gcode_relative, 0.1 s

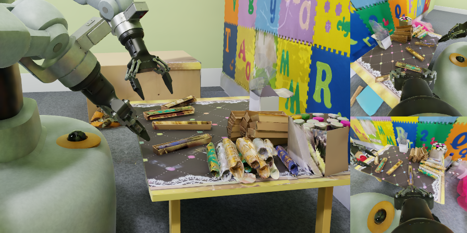R 327 -75 45, 61 22 -76, 34 -94 0, 9. L 401 194 56, 30 -54 -79, -87 -49 0, 95. Camera 229 -835 332, 20 93 -30, 98 -21 0

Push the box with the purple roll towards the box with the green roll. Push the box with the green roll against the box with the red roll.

T1 G91 G1 X0.3 Y0.0 Z1.2 A0.0 B0.0 C0.0 S8.9
T2 G91 G1 X3.4 Y1.4 Z-3.9 A-1.0 B-0.2 C-6.4 S101.6
